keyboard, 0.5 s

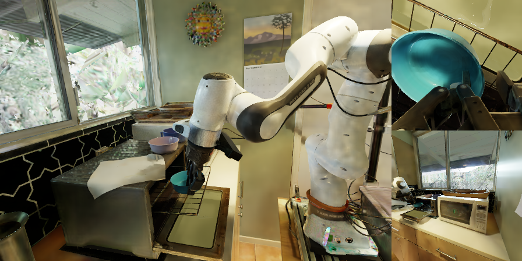R -32 309 530, -25 95 18, 16 23 -96, 37. Camera 498, -1 24 97, 100 5 0

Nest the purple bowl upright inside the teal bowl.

> d10 r74 k1 e1 j1 x1
